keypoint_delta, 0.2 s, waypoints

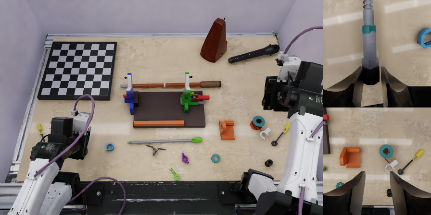R 343 723 412, 0 76 65, 100 1 0, 38. L -305 912 317, 7 87 48, 98 4 -21, 25. Camera 957, -1 88 48, 100 1 0

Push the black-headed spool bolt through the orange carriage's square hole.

R500500500505500500496500500 L500500502492498504515500500
